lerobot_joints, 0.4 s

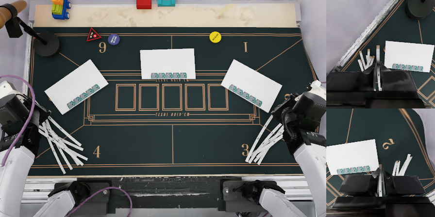R joints -17 79 37 -9 14 19, 301 -422 65, 53 -41 -75, -63 -77 -3, 8. L joints 21 79 38 -8 -13 -16, 300 451 78, 51 43 -75, 66 -75 2, 9. Camera 209 17 813, 12 -1 -99, -1 -100 1
{"right_j1.pos": -16.5, "right_j2.pos": 78.7, "right_j3.pos": 36.9, "right_j4.pos": -8.7, "right_j5.pos": 13.5, "right_j6.pos": 19.0, "right_grip.pos": 9, "left_j1.pos": 21.3, "left_j2.pos": 78.7, "left_j3.pos": 38.4, "left_j4.pos": -8.0, "left_j5.pos": -13.0, "left_j6.pos": -16.2, "left_grip.pos": 9}

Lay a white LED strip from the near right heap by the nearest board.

{"right_j1.pos": -1.5, "right_j2.pos": 85.0, "right_j3.pos": 41.7, "right_j4.pos": -13.3, "right_j5.pos": 23.9, "right_j6.pos": 33.3, "right_grip.pos": 1, "left_j1.pos": 7.3, "left_j2.pos": 81.2, "left_j3.pos": 38.6, "left_j4.pos": -11.3, "left_j5.pos": -21.2, "left_j6.pos": -27.7, "left_grip.pos": 1}
